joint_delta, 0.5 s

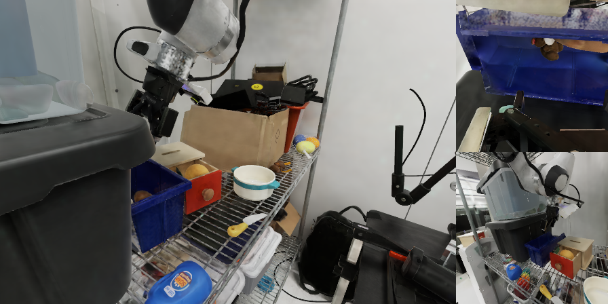R joints -21 57 30 -69 1 133 -92, 810 60 193, 21 42 -89, -98 12 -17, 88. Camera 364 320 366, 55 -75 -37, -80 -60 3

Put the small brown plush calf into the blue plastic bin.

R503504498507499500500501
